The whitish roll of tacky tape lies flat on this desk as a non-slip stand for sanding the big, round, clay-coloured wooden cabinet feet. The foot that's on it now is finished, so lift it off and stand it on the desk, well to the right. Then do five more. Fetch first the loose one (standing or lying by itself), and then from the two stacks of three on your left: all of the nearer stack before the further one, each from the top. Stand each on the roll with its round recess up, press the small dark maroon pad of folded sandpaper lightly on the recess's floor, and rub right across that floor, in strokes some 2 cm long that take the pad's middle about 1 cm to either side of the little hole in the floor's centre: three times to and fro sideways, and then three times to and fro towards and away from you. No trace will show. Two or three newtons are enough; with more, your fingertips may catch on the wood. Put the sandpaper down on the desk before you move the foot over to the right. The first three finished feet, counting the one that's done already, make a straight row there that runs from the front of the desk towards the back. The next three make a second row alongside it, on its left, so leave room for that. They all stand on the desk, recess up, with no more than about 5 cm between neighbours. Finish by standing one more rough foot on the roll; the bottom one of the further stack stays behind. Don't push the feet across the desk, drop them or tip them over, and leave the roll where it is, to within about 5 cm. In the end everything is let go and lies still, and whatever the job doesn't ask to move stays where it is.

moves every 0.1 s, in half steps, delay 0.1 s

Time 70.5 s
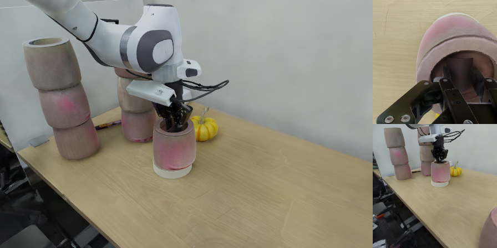C532 R489604408505600505419501558031e428487314

R517512538
R515512536
R514510531
R509510526
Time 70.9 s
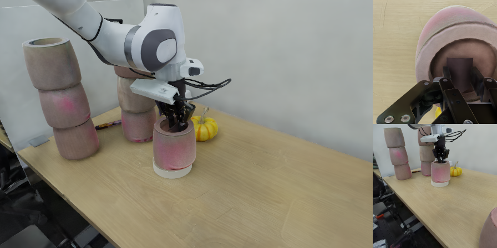C532 R491604411505600505419501559031e429488316

R507510524
R504510519
R504508519
R500500500
